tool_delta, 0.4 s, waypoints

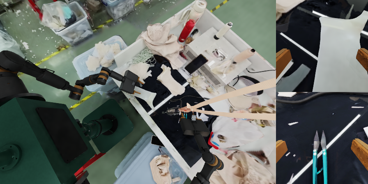R 351 734 -1, 7 71 70, 100 0 -10, 72. L 19 734 196, 78 58 -24, -30 0 -96, 72. Camera 1228, 0 98 22, 100 0 0

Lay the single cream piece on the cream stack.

R500500500500500500499 L493499512500500500466
